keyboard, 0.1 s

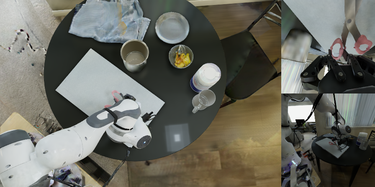R -112 1210 217, -37 67 65, -77 18 -62, 39. Camera 1327, 0 98 19, 100 0 0

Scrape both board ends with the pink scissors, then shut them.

> d2 w5 q2 x39
